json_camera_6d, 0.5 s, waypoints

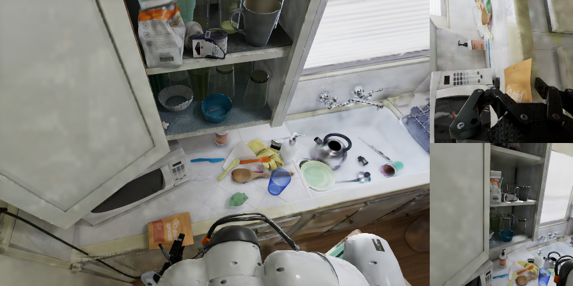R -134 402 963, 25 -59 77, -4 79 62, 68. Camera 1046, 0 -57 -82
{"arm": {"position": [-0.134, 0.402, 0.963], "rotation": [0.968, 0.184, -0.169, -0.042, 0.785, 0.618], "gripper": 0.068}}

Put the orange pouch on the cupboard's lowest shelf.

{"arm": {"position": [-0.134, 0.401, 0.962], "rotation": [0.969, 0.200, -0.144, -0.068, 0.779, 0.624], "gripper": 0.068}}
